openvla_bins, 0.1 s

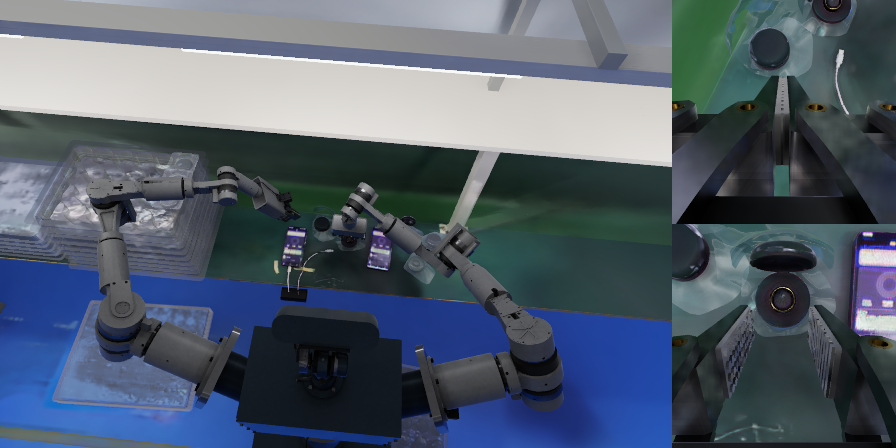R 44 38 1325, 3 20 98, 99 13 -6, 34. L -132 -27 1296, 45 31 83, 33 81 -48, 0. Camera 1249, 2 -52 -85

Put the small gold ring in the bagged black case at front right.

129 128 134 128 129 128 115 128 128 128 128 128 128 0
